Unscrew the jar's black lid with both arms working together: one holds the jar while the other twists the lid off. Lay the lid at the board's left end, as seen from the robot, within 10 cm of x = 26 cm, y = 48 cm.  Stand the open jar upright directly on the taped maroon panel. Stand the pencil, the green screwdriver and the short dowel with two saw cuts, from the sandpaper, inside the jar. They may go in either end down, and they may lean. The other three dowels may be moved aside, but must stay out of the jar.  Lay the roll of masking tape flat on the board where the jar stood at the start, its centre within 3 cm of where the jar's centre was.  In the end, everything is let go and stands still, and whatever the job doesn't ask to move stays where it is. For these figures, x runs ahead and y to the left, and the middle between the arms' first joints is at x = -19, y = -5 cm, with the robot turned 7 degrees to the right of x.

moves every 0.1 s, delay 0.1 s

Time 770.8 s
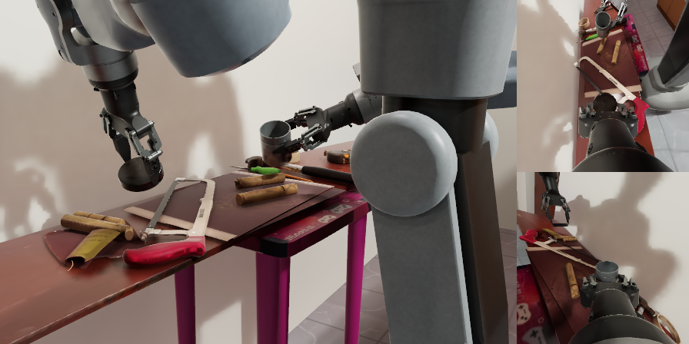C515 R509556512410541514495458591066e659514466 L453558443507588546573527438071e492496331

R509505498494502501490 L478503478495501502490
R510505499493502501490 L479505475493501501490
R509505499494502501490 L480503478494500501490
R510506499494502501490 L479503478495500501490e489476496
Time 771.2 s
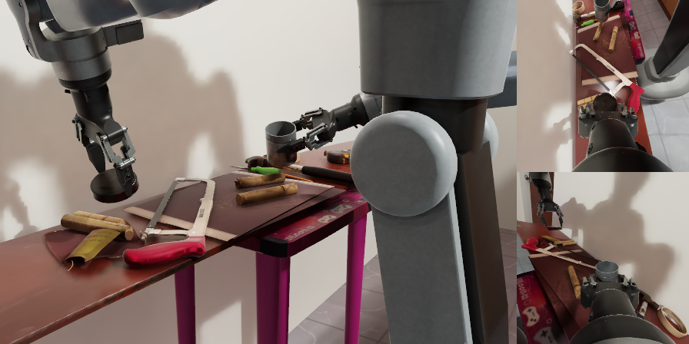C515 R511556512409540513498466594066e661512465 L445560433505592538573523435071e487487329

R510506498493502501490 L477504475494501501490e487473496
R509506499494502500490e506493500 L477503477494500502490
R509505498494502501490e507493500 L480503479494500502490
R510505498493502501490 L478504475493501502490
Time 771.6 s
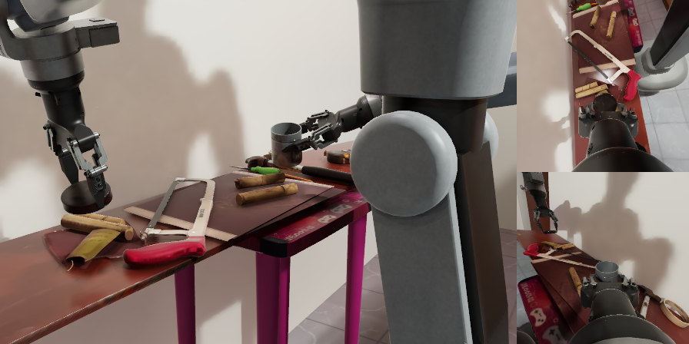C515 R514556512408538512502474597066e663510463 L438562423504595530572518433071e484479328

R510506499494502500490 L479502478495500501490e492484500
R509505498494502501490 L479502478495500501490e492484501
R509505497493502502490 L476503475493501502490
R509506498494502501490 L480503478494500501490
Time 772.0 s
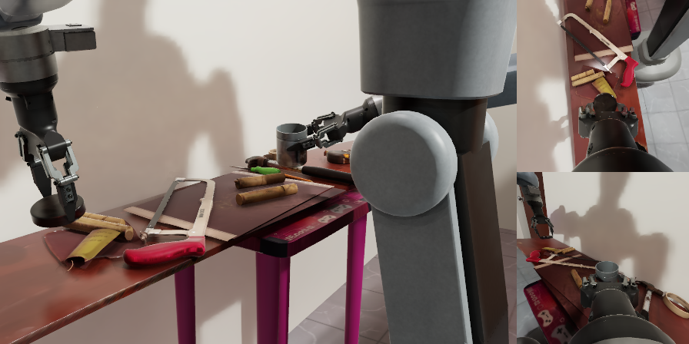C515 R517556511408537511506483598066e664508462 L430563413503598521571513431071e481475328

R510506499494502500490e506493500 L480503479495500501490
R510505498493502501490e507492501 L478504476494501501490e494493503
R509505499494502501490 L480503480495500501490e493492503
R509509498495502501490 L478502478495500502490
